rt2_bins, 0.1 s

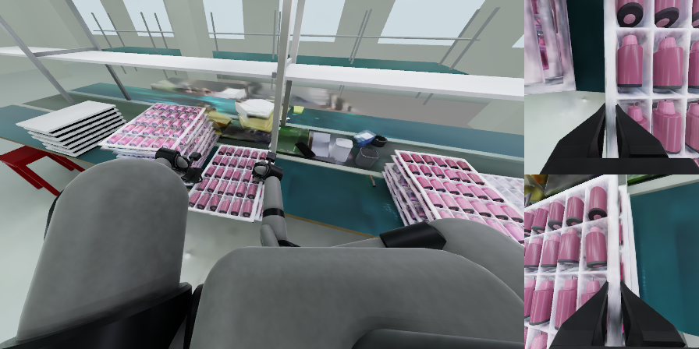R 585 55 135, 65 8 -75, -20 -94 -27, 16. L 558 375 128, 39 -13 -91, -20 -98 6, 13. Base. Camera 64 59 681, 70 0 -72, 1 -100 0

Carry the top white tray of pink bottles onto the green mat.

0 129 129 130 128 127 128 255 129 128 129 128 127 128 255 128 128 128
